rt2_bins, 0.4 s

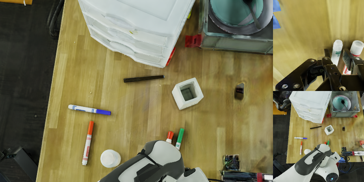R 594 -284 16, 35 20 -92, -49 87 1, 26. Camera 513 -197 955, 17 17 -97, 71 -70 0

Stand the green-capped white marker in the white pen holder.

0 128 128 128 127 127 128 255
